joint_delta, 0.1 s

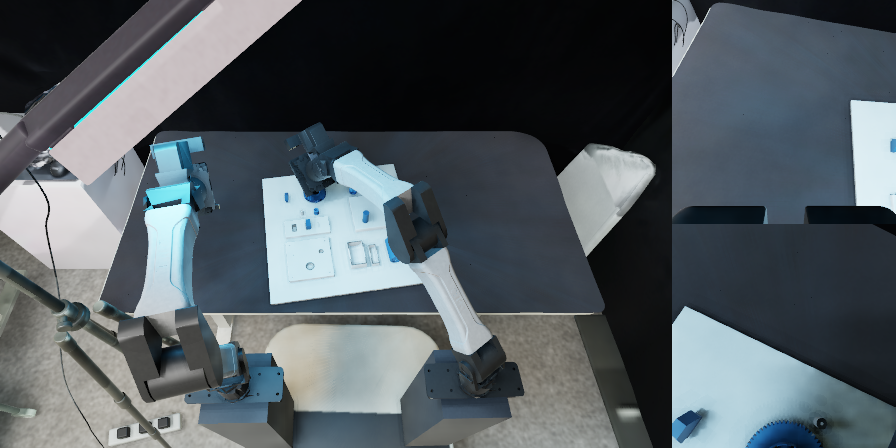R joints 34 146 128 -35 0 0, 502 88 34, 51 34 -79, 56 -83 0, 47. L joints 12 73 65 -36 0 0, 329 317 197, 70 15 -70, 21 -98 0, 0. Camera -194 41 917, 55 -1 -84, -2 -100 0

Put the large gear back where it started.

R499496495503501498499
